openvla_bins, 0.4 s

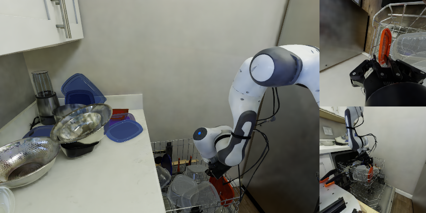R 330 361 953, 45 71 54, -78 61 -13, 35. Camera 515, 1 -91 -40

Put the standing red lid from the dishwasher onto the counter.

133 135 134 128 128 128 100
